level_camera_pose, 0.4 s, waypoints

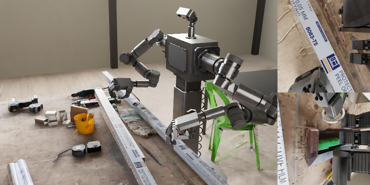R -161 799 2088, -34 94 2, 93 34 -17, 8, tips -62 -81 123, -60 -94 118, -35 -109 117, -6 -90 63. L 223 761 1400, 25 96 15, -88 29 -38, 71, tips -58 72 136, -71 150 129, -51 180 130, -11 105 32. Camera 861, 0 34 94, 100 0 0
R460700772466594502593534483008t500500500i500500500m500500500r500500500 L556690600525596515412529462071t500500500i500500500m500500500r500500500

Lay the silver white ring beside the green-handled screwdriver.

R459700772466594502592534481009 L556690600525596515412529462073t500501500m500499500r500500501
